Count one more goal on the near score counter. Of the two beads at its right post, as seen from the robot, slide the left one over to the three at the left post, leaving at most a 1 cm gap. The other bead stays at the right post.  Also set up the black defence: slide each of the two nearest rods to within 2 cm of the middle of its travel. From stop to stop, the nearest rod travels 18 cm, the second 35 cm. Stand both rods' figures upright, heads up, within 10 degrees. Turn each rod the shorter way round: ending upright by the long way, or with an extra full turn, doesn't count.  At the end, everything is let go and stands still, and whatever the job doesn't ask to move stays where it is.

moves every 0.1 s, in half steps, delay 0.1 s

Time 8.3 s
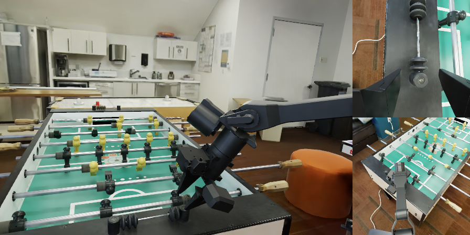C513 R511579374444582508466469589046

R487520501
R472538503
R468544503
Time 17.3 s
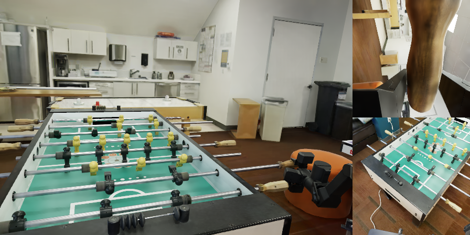C513 R637605504487487598501401487033

R477506492453502483500
R475504493454500481500
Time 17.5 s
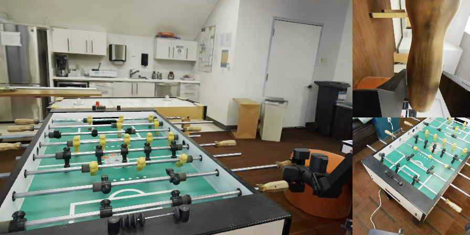C513 R635606502487505599494400504033

R475506491454500481500
R475502491454500481500
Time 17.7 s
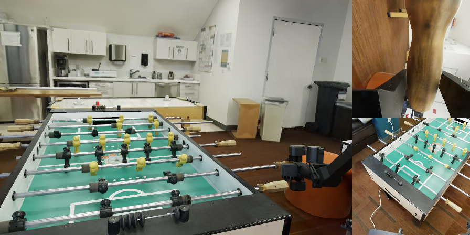C513 R632606501488522597488403521033

R474504490453500483500
R476504489455500484500
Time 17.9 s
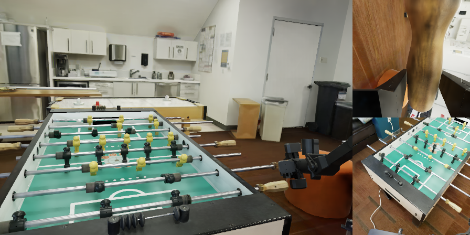C513 R630606500490538592482409536033

R476502489455502482500
R485500493474500489500
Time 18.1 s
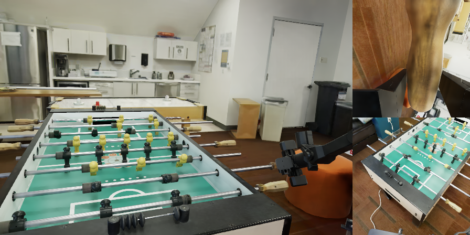C513 R628606498492553584477417550033

R495498498493500497500
hold
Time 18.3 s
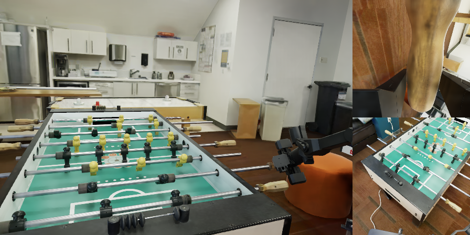C513 R626606497494560580474422557033

R504498502
hold
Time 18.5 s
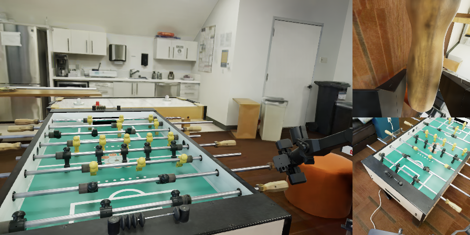C513 R626606497494560580474422557033

R501496503
hold
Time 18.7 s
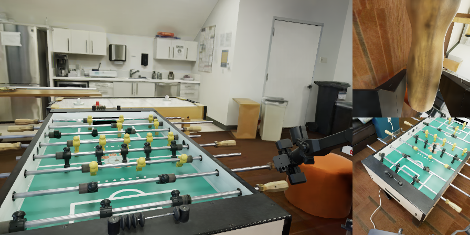C513 R626606497494560580474422557033

hold
hold
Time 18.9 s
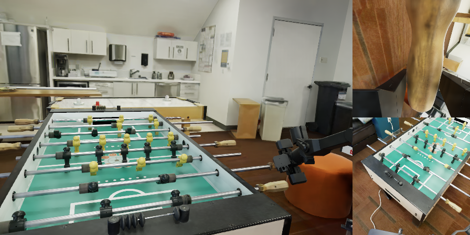C513 R626606497494560580474422557033

hold
R498500499500500500514
R501498498500500500514
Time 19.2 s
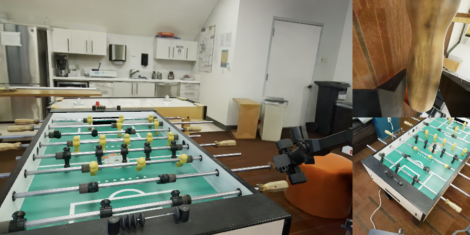C513 R626606498494560580474422557035

R500498500521500507511
R501504498537500515500
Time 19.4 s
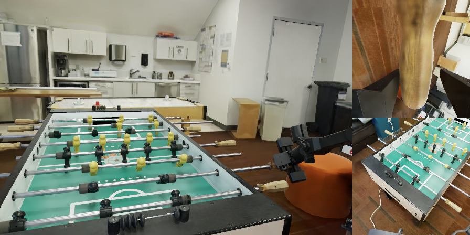C513 R626604498494557582475419554048

R499502497548498520500
R499498497548498520500
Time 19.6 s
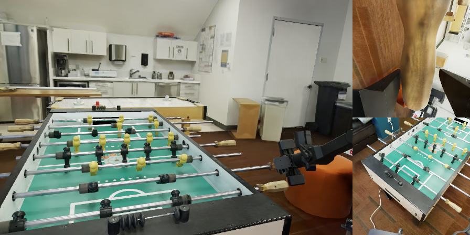C513 R626604499491543590480411540047

R498502495548500520500
R500500496548500520500
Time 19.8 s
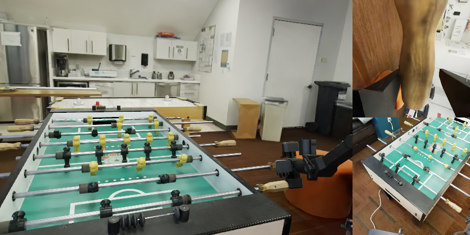C513 R626604499489525596486404524047

R500502496548498520500
R500504496546498519500
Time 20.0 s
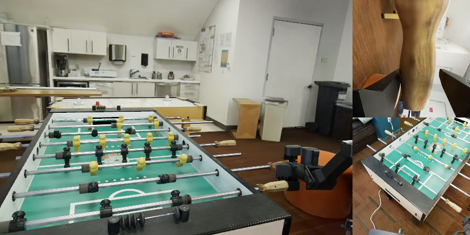C513 R626604499487507599492400506047

R500500496548500520500
R500500496548500520500
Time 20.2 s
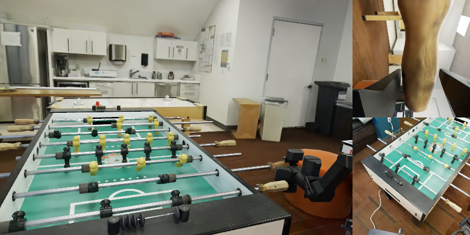C513 R626604500487490599499401489047

R500502496528500510487
R499504497507500503487
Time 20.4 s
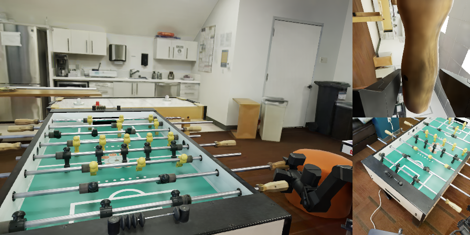C513 R625604500488474596505403474042

R499506502497500501489
R499502502500500500492
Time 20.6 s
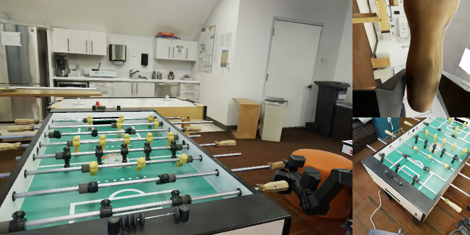C513 R625604500488473595506404473034

R500500500500500500492
R500498500500500500494
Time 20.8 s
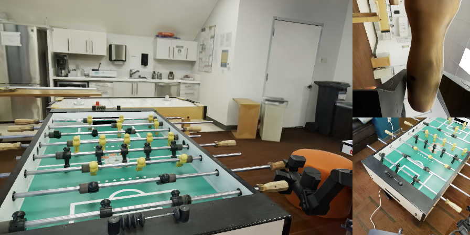C513 R626605500488473595506404473033

R500502500498500499494
R497500501500498500494
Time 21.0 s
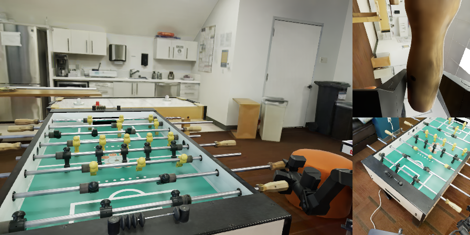C513 R626605500489473596506404473033

R500500500500500500504
hold
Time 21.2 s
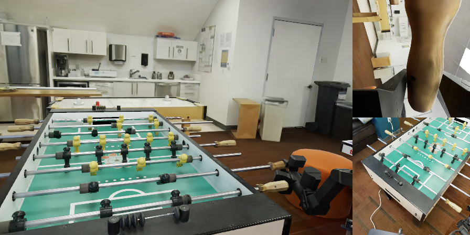C513 R626605500489473596506404473033

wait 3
R499504502479500493500
R499504502461500485500
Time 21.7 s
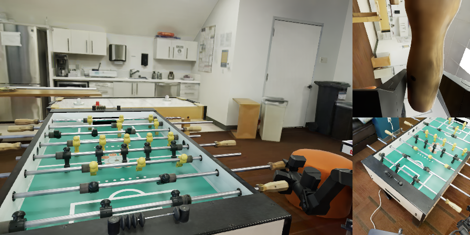C513 R626605500488475596505403475033

R499506502450500480500
R501506503450500480500
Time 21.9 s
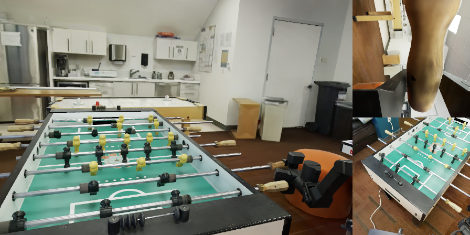C513 R626605500488491599499400491033

R499506502449500481500
R500506500451500482500
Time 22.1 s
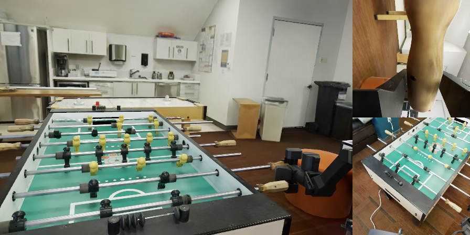C513 R626606499487509599493401508033

R500504500452500480500
R500504500450502480500
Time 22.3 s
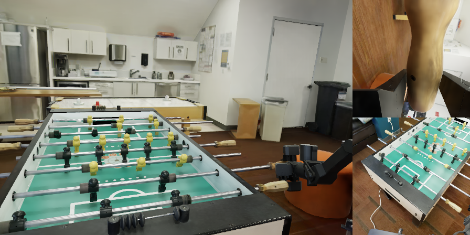C513 R626606499488527595487404525033

R501504498450502480500
R501504498450500480500
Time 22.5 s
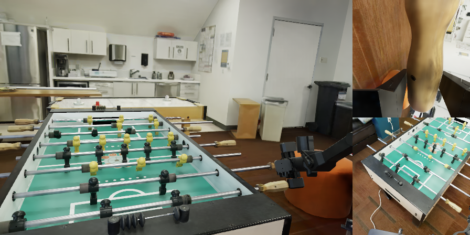C513 R626606498490544589480411542033

R500502500470500489500
R502498501491500496500
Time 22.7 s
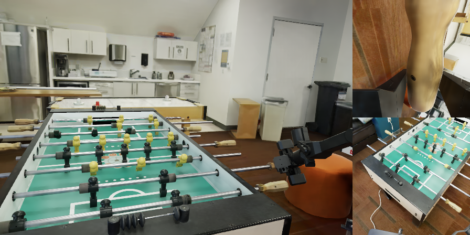C513 R626606497493558581475420555033

hold
hold
